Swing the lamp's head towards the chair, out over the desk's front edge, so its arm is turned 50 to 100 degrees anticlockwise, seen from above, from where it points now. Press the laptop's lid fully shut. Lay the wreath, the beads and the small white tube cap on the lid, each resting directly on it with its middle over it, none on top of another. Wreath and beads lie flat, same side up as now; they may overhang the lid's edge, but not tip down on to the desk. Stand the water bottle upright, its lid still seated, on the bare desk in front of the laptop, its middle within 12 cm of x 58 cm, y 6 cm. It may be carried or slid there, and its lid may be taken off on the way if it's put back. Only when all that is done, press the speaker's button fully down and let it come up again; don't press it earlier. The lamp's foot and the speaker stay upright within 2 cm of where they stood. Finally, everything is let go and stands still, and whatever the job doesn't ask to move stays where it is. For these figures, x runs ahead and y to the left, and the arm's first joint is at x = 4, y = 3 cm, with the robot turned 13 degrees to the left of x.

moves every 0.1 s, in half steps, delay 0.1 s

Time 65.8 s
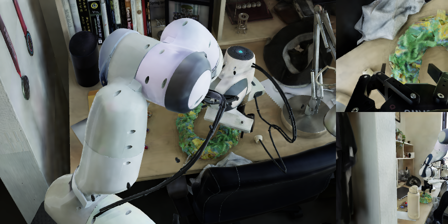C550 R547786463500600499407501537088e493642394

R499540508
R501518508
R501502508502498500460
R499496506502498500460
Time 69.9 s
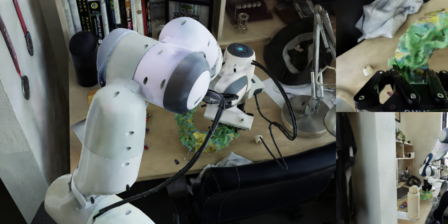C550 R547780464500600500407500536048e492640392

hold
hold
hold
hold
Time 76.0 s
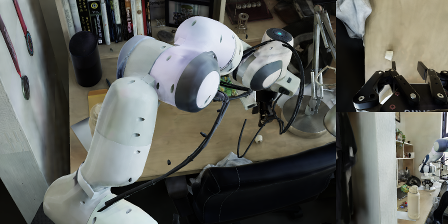C550 R572778471498600498476502597051e499651402

R503522454505498497500
R497510477505500497500
R497498492507500497500
R498492498507500497500
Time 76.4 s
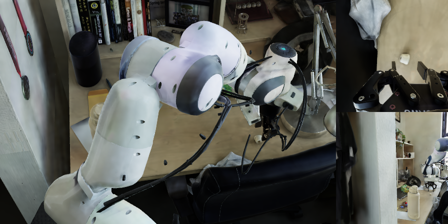C550 R574782463498600497475502597051e500650400

R498490498507500497500
R498490498505500497500
R497490495
R497492495
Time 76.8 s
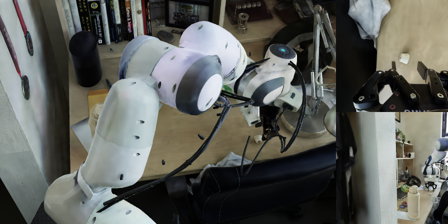C550 R574782463500600499475501597051e500650400

R496494497
hold
hold
hold
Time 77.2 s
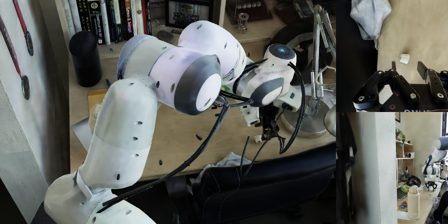C550 R573781463500600500475500597051e499648399

hold
R504502501
R506502499
R506502499
R504502501
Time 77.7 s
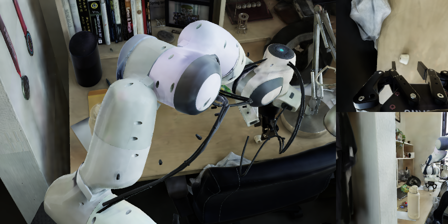C550 R573781463500600500475500597051e499648399

R504502501
hold
R502502502
R502502502
R502502502
R502502502
R502502502
R502502502
R500530502
R498556502
R497572504
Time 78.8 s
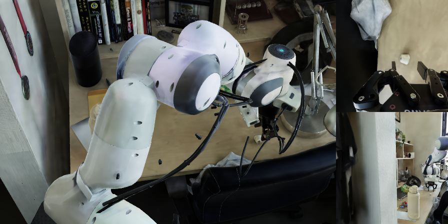C550 R573783462500600499475501597051e500650400

R499576504
R501554508
R503530510
R502510512504498501460
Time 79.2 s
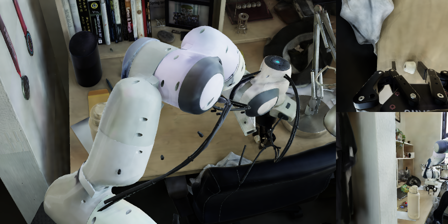C550 R573792461500600498476502597051e501653403

R502500512504498501460
R500498512504498501460
R499498510504498501461
R499500508504500501471
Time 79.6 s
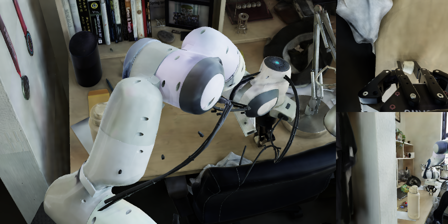C550 R573792462501600499475501597024e502654403

R500500502502500502477
R500500498502500502477
R500500498500500502477
hold
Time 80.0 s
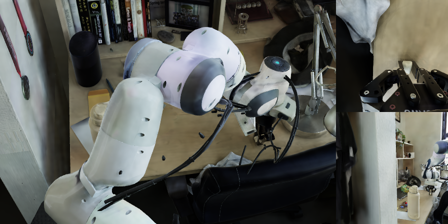C550 R573792463500600500475500597024e502654403

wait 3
R498480498
R498458498
R498440498
R497424493
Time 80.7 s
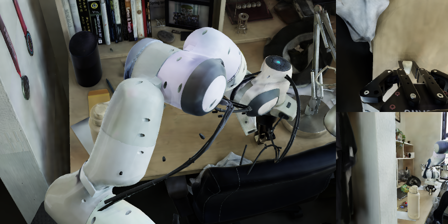C550 R573791464500600501475499597024e502654403

R496436489
R496454485
R495474481
R495488481
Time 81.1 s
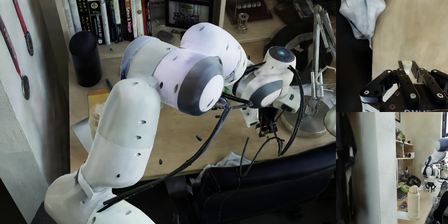C550 R574784465499600502475498597024e501651400

R493492479494500499490
R495492479
R494492483
R494490487
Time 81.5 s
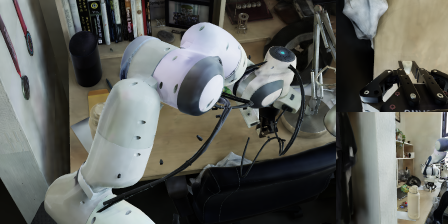C550 R574784464499600501474499597024e500650400

R493492495
R494494499
R496498499
hold
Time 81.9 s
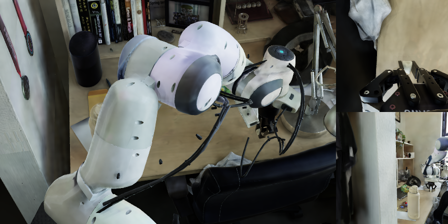C550 R573782463500600500474500597024e500649400

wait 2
R504500503
R504500503
R504500503
R504500503
R502500502
R504500503
R504500503
R502500502
R504500503
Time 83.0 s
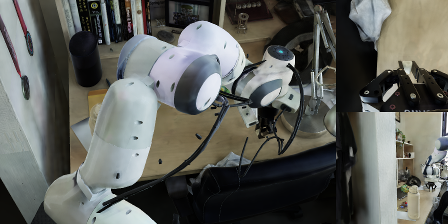C550 R572782462500600499475500597023e499649399

R504500503
R502500502500500498483
R502502502500500498490
hold
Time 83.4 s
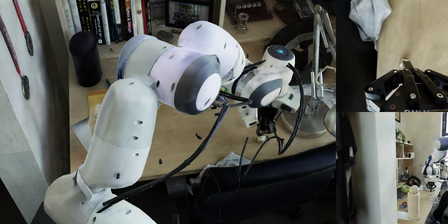C550 R573782462500600499475500597002e499649399

hold
hold
hold
hold
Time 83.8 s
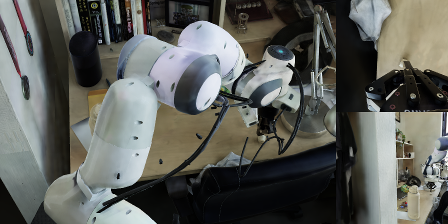C550 R573782463500600499475500597001e499649399

hold
hold
hold
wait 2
R506490499500532500540
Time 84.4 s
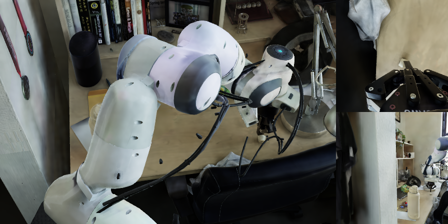C550 R573782463500600500475500597001e499649400

R512478500500564500540
R516486502500572502540
R513496508502566502539
R505502509501544504530
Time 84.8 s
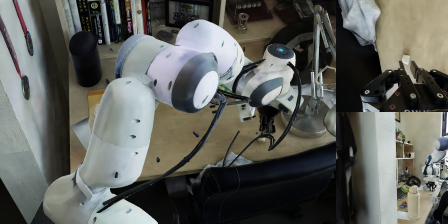C550 R575780462503600499506501600030e498649400

R501506508501526506521
R499506510501512506512
R501504510501506506500
R501502510501504506500
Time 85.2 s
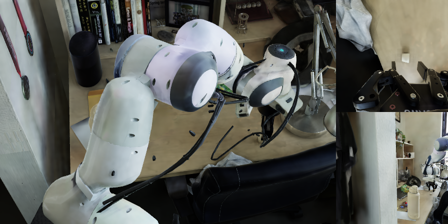C550 R576781462503600499515500599051e498649401

R499502510501504506500
R499502508
R499502506
hold
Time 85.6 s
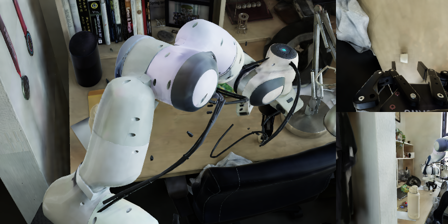C550 R576781463501600500517500598051e498650402

hold
hold
hold
hold
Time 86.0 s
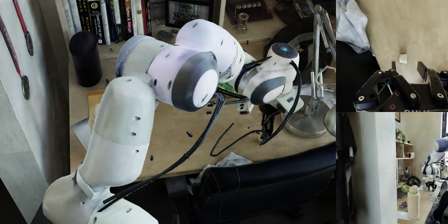C550 R576781464500600500518500598051e498651402

hold
hold
hold
hold
hold
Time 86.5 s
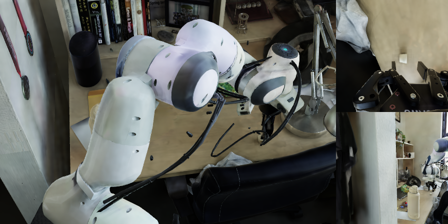C550 R576781464500600500517500599051e498651402

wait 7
R498526498
R498554498
R498572498
R502582502
R505562507
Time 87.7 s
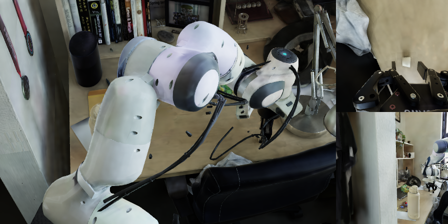C550 R575786462499600498517502599051e499653403

R508540511
R512518514505500497460
R512506516505500497460
R512504516507500497460
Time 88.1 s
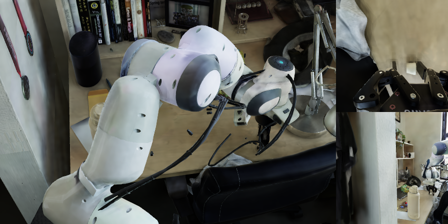C550 R574792461499600497517503599039e500656406

R512504514505500497461
R508506511504500499471
R507506507502500498480
R504508503502500500480
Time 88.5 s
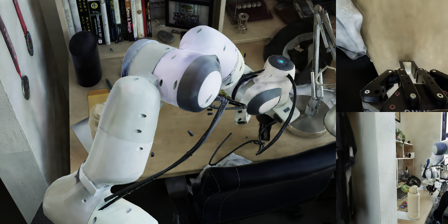C550 R575792463500600499517501599020e501656405

R502508500500498500480
R500508500
R500508498
R500508498
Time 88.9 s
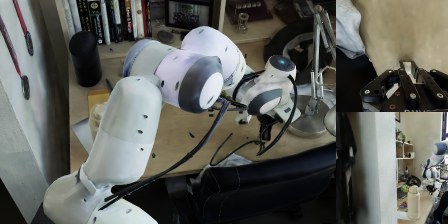C550 R576792463500600500517500599020e501656405

R500508498
R500488498
R500466498
R500448498
R499430496
R493436491
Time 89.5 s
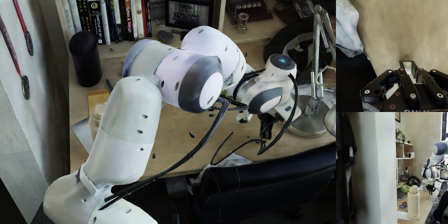C550 R577790465501600502516498599020e501655405

R490446484
R487460480494500501490
R487472478494500501490
R485476476492500503490
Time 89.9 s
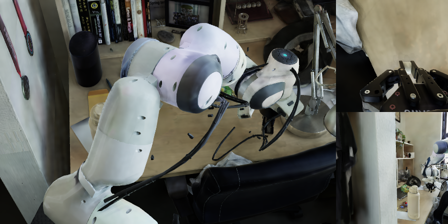C550 R577786466501600503516497599020e500653403

R485476476492500503490
R487478480494502501490
R488482488
R487490492
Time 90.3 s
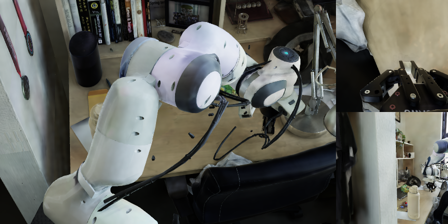C550 R577784464500600500515500599020e500652403

R490496497
R496502497
hold
R504504501
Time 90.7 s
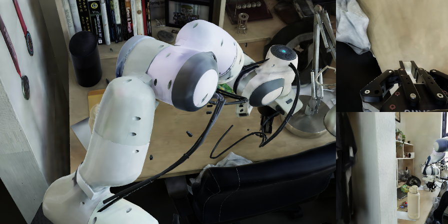C550 R575783463500600499517501599020e498651402

R506502503
R505502505
R505502505
R505502505
R505502505
R505502505
R505502505
R505502505
R505502505
R504502503
R504502503
R504504503
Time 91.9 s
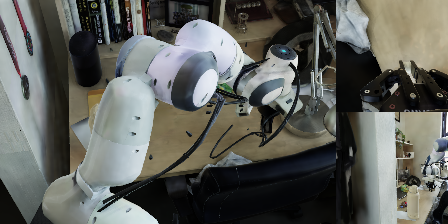C550 R575782463500600500517500599020e498651402

R504504503
R481498517500480500490
R459494532500462500490
R429492554500440500490
R407490567502426502490
R395488571502418502490
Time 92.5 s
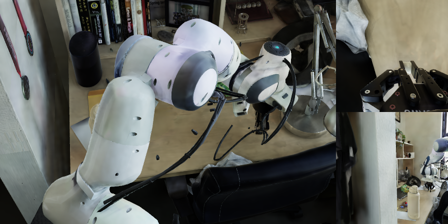C550 R570783468501600499499501600020e497651403

R391484571502414502490
R393482567502412500490
R396482564502412500490
R396482562502412500490
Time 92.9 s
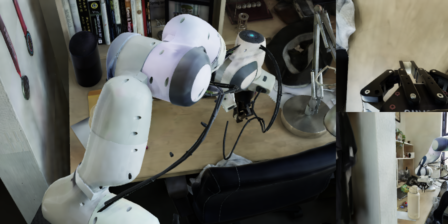C550 R554783481500600499459501591020e494650405

R396484562502412502490
R396484562502412502490
R398484564502412500490
R400486562500412500490
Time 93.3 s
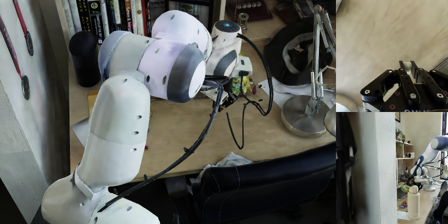C550 R537782493500600500421500561020e490650406

R400488564500412500490
R400490564498412502490
R401494566498412502490
R401498566496412501490
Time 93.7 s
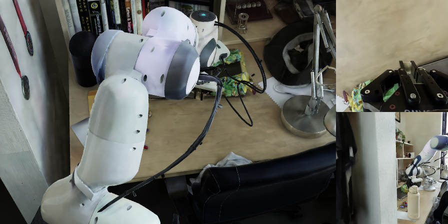C550 R521780504501600502403501523020e487651408

R403502567496412501490
R403506569496412501490
R403508571496412501490
R414520564494432501490
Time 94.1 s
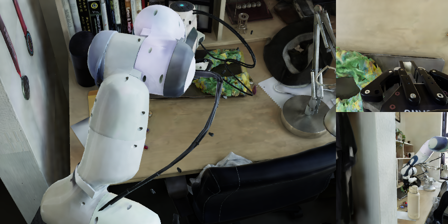C550 R506779514501600502402501480020e485655412

R425532556494450501490
R450540539496470501490
R470542524496480501490
R488540510496488501490
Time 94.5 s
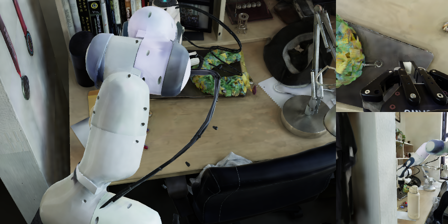C550 R496784521500600501407501463020e483660417

R497536506496490501490
R497522504498492502490
R498512502498492500490
R498506500498494500490
